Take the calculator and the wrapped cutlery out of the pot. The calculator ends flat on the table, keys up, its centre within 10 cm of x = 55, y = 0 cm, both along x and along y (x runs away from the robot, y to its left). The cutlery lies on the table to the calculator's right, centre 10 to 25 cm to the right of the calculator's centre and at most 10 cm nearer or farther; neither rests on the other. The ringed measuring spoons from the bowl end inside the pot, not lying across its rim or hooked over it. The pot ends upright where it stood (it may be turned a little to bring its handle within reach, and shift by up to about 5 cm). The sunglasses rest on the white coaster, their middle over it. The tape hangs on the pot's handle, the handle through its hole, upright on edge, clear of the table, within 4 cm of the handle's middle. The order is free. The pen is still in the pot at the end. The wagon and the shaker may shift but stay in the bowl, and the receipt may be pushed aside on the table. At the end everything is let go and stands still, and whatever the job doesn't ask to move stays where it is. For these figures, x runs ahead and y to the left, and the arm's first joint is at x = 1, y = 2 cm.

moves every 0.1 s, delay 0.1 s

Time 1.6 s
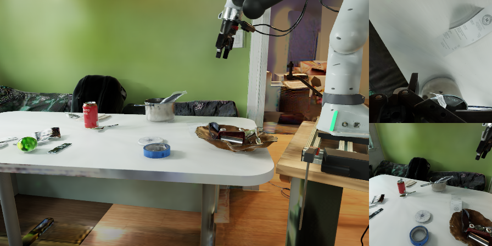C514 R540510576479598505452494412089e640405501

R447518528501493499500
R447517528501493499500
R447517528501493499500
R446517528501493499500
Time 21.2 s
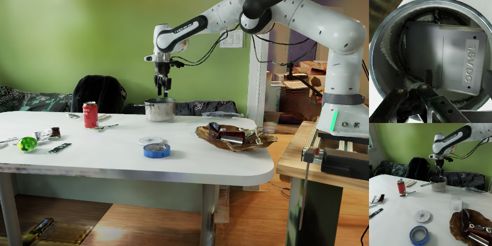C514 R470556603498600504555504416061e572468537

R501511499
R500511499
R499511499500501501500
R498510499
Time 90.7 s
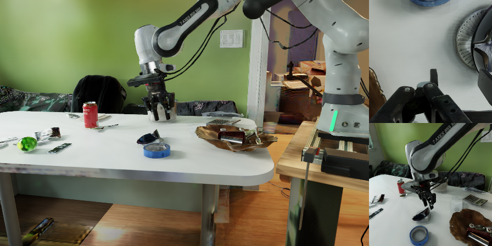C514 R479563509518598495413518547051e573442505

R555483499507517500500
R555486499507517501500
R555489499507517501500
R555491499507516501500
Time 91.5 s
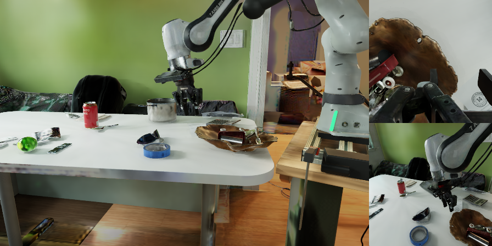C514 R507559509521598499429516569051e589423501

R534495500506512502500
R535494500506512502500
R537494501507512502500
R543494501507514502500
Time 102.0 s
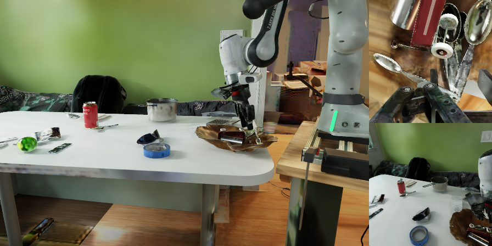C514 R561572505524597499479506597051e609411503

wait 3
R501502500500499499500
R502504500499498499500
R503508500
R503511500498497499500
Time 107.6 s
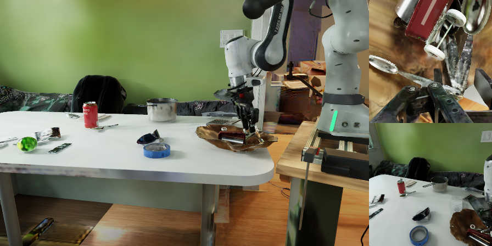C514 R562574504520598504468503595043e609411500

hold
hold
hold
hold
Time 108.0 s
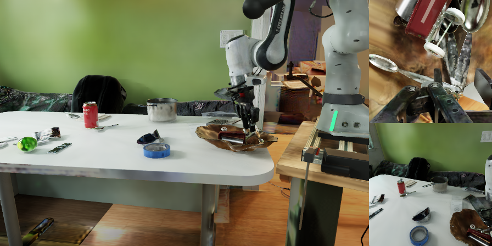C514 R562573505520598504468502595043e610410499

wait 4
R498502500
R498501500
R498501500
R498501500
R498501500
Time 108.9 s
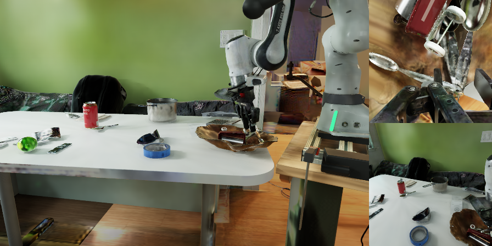C514 R563574505521598504468503595043e610410499

hold
hold
hold
hold
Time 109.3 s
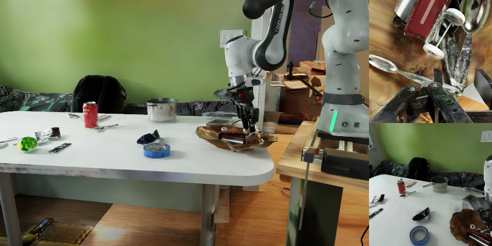C514 R562574505521598504468503595043e609411500

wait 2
R500502500
R499504499
R497507499500500501500
R496509500
R495510500
R495511500
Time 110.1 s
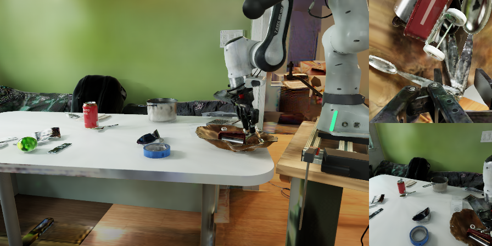C514 R562575505522597504468503595043e608411500

R496512500e486506494
R497512500e487506492
R497511499
R497510498499500503500
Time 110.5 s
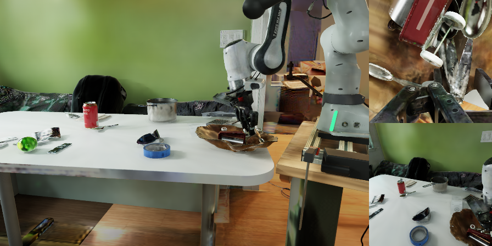C514 R562577505522597505468502595043e605412499

R496507499498500503500
R498506499498500503500
R498506499
R499506499
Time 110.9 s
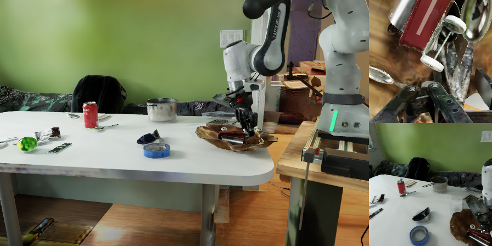C514 R562578505521598505469502595043e604413498

R499506499
R499506499
R501505499
R501505499
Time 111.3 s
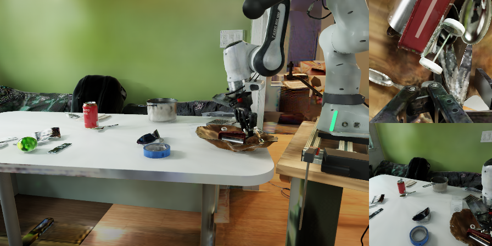C514 R561578505521598505469502595043e603413498

R502505499
R502505499500499501500
R502504498501498501500
R502504498502498501500
R503504497503498500500
R503504497502499500460e497502489
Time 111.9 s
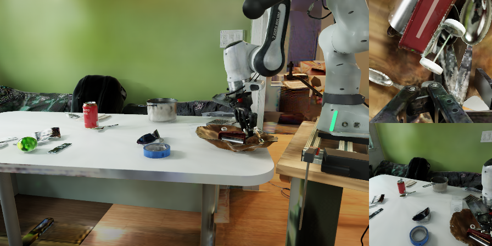C514 R561578505520598506467501595043e603413497

R503504497502500500460
R503504498501500500460
R504504499500501500470
R504505501500502500479
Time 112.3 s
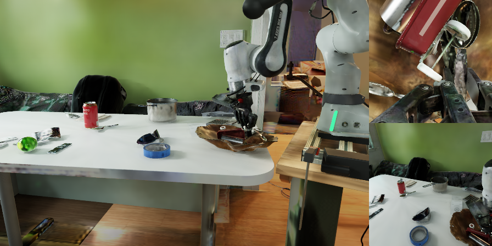C514 R561578504520598508465500594019e603413495

R504505502500502500484
R504505501500502500484
R504505501500502500485
R504505501
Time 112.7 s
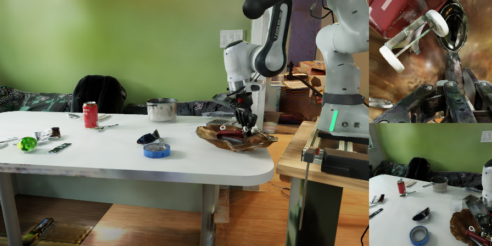C514 R561578504520598508466500594016e604413495

R504505501
R504505501
R504505501
R504505501
R504505501
R504505501
R504505501
R504505501
R504505501
R504505501
R504505500
R504503500
R504502500
R503497500499501499490
R502493500
R504486501498500496490
R506480502498499494490
R510474503497498492490e524489501
R512469504497497491490
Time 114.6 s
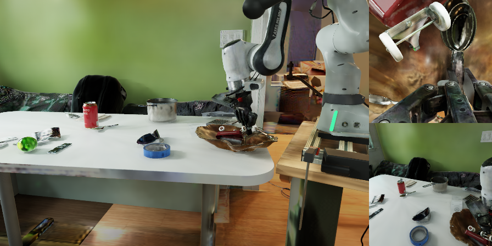C514 R561577504523597508466501594014e604413495

R510470501497497493490
R509473497497497494490
R506480496497498497490
R504486497497499498490
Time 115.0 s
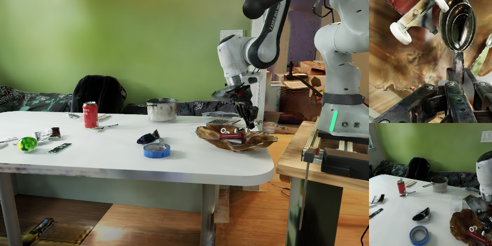C514 R564571506532594508464504593014e609411495

R503490498
R503491498
R502491498
R502491498
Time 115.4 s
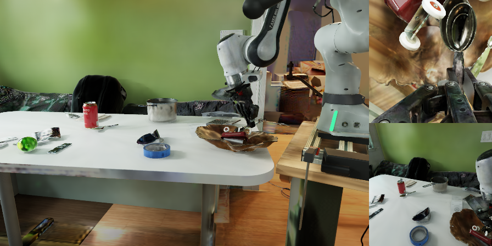C514 R565570506533594508464505593014e610410496

R501492497
R501494497
R501496498
R502499499
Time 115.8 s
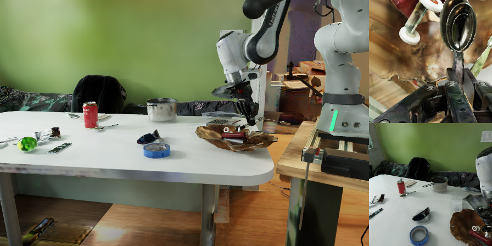C514 R565568506533594506463507593014e612409496

R502501499
R503502500
R503502500
R502502500
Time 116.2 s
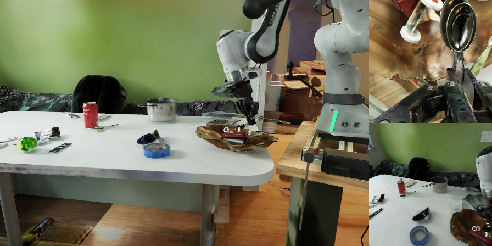C514 R565567506533594506463507593014e612409497

hold
hold
hold
hold
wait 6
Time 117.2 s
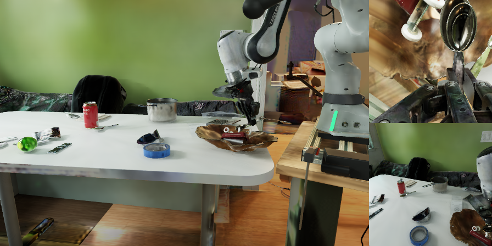C514 R565567506533594506463507593014e612409497

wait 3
R500496502501499499490
R499492503502497498490
R498480508503494494490
R497469512505492491490
R493456517506489489490
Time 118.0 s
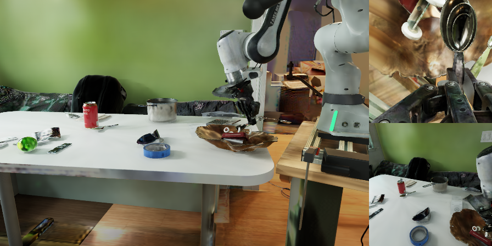C514 R566566506535593507461507592014e613409497

R489449520507488488490
R482449527507486488490
R476452532507484489490
R470462536506484492490
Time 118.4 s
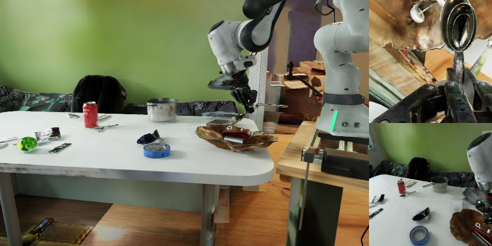C514 R563554511543589516451507587014e616408497

R467470539505485493490
R468477538504487494490
R467481540504487494490
R465484542505487494490
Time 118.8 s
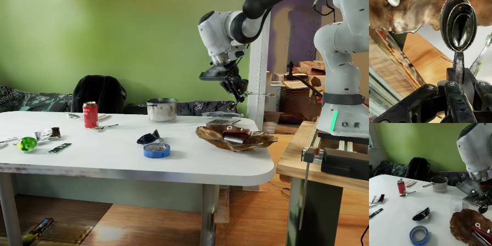C514 R555546519542587524440507580014e616408498

R465485542505487494490
R464485543505487494490
R463484544504487494490
R464484543504487494490
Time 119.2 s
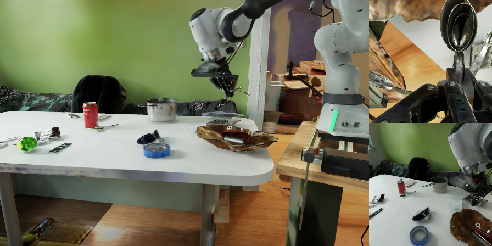C514 R545542528540586531430506571014e611410497

R463483543504487494490
R463483543504487494490
R464484542504487494490
R463485543504487495490
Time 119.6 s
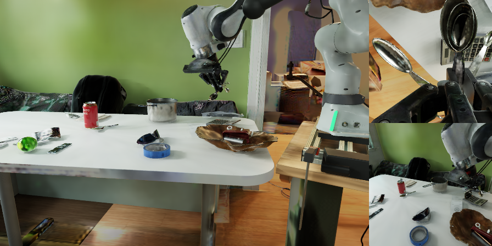C514 R535538538536585537422507562014e607412497

R463486544505488495490
R463488543505488495490
R461491543504488495490
R459494543504488495490
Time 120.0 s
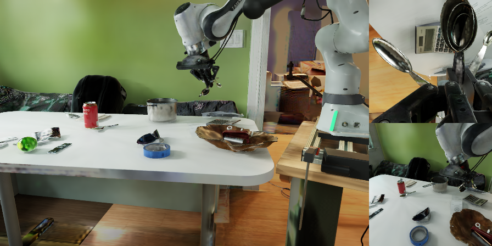C514 R526534548533584543415507552014e602414497

R459496543504488496490
R458498544504488496490
R457500545504488496490
R458500544504489496490
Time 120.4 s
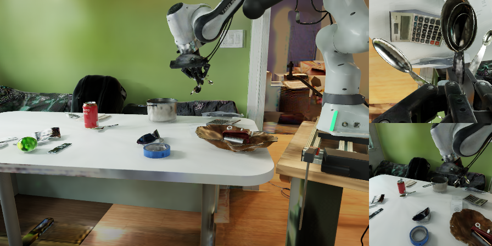C514 R516533558530583547410509542014e596418498

R457501545504489497490
R456501545504488497490
R458501544504489497490
R457500544504488496490
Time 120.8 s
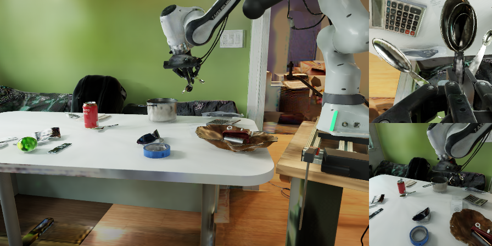C514 R506533568525582551406509533014e589423499

R457501544504488496490
R459501542504489496490
R458502542503489497490
R457502543503488497490
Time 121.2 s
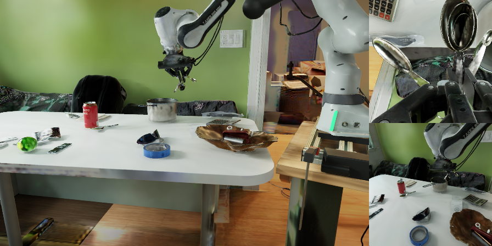C514 R496533578521581555403510523014e583428502

R460503539503489497490
R460503539503489497490
R458504539502489497490
R460504537502489497490
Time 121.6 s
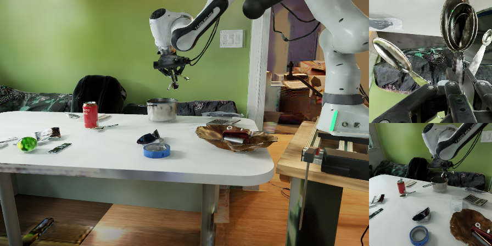C514 R487532588516580558401511512014e578435505

R459506538502489497490
R458508539501488497490
R463508535501490498490
R465512533501490498490
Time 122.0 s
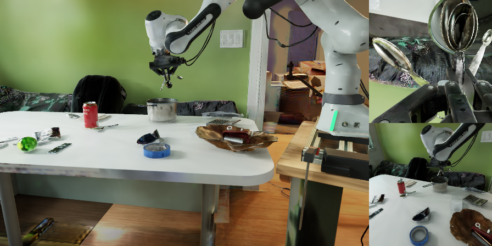C514 R478532596511579561401513502014e574441509

R468515530500491498490
R470516526500491498490
R476514521500494499490
R480514518500494499490
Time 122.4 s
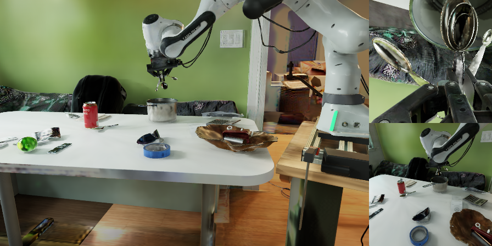C514 R470534604507578563401514492014e570449514

R483514515500495499490
R484514514499495499490
R486513514499496499490
R487513514499496500490
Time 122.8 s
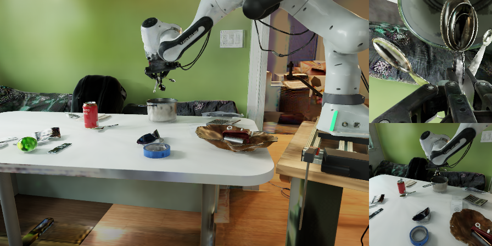C514 R467537606504577563402515488014e568454516

R490511512499497500490
R490511511499497500490
R490511511499497499490
R491510511499497500490
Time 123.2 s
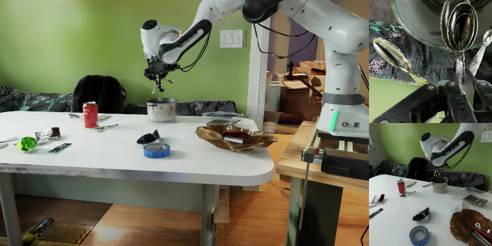C514 R465538608503577564402516485014e567456517

R492509510
R494508509
R495507507
R495506507
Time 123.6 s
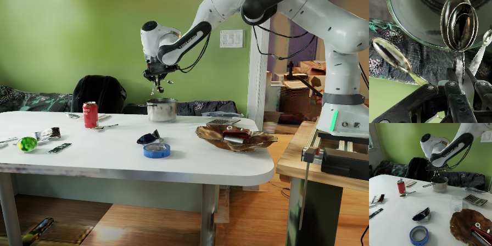C514 R464539609502577564403516483014e567458518

R496506506
R497505507
R498503505
R498501502
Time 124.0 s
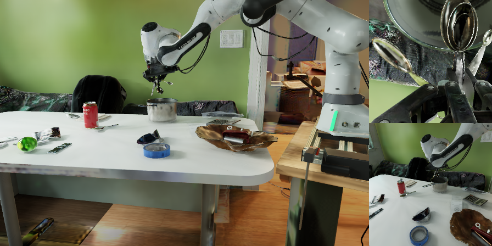C514 R463541610501578563403515482014e567459520

hold
R500499498
R501499498
R503499499
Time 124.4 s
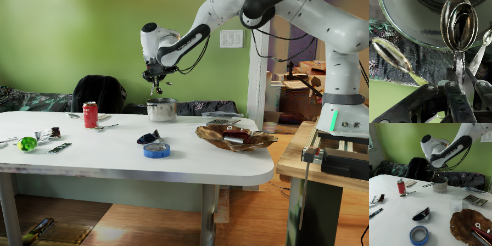C514 R462541611500578563403515482014e567461520

R503499499
R503499499
R502499499
R502499499
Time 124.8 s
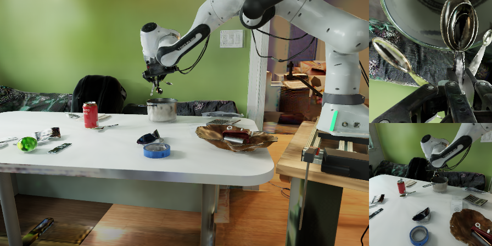C514 R462541611501578563403515482014e567461520

R501499498
R501499498
R501499499
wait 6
R501502500
R501506501
R501515502
R500524503
R500533505
R498538506
R496539508
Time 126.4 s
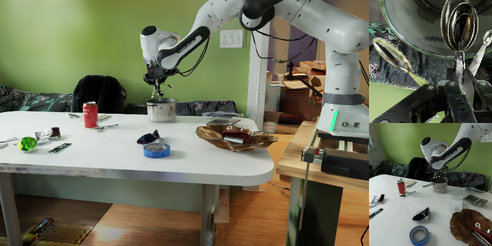C514 R464546610503578562403517482014e566463520

R493537509501499504490
R490535511501498506490
R490533511501498506490
R490532510500498507490
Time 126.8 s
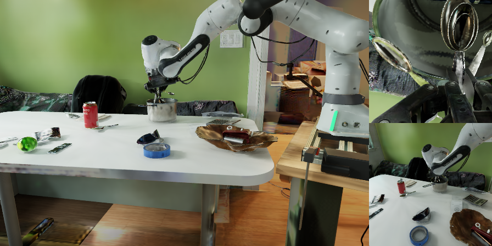C514 R465556610503579562404518481014e565467521

R491531508499497508490
R491530504496496510490
R493531501494495511490
R496530498491495511490
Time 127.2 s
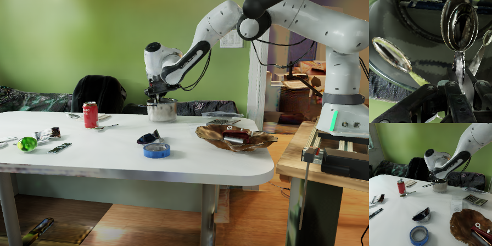C514 R463564612497580560404514477014e565470523

R498527496490495509490
R499522495491496507490
R499517494491496505490
R499514494492496504490
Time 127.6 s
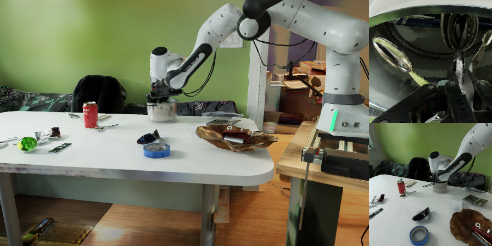C514 R463571611490583554404506473014e566471526

R499513494492496504490
R499512495492497504490
R500511495493497504490
R500510496493497504490
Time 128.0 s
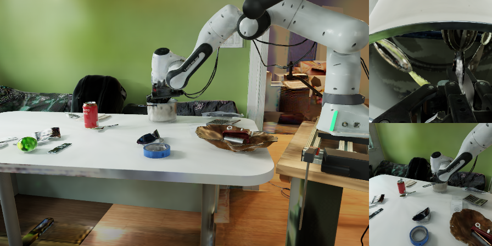C514 R463574610488587549404502471014e567471528

R499508496495498503490
R499506497496498503490
R498504498497499503490
R498504498498499503490
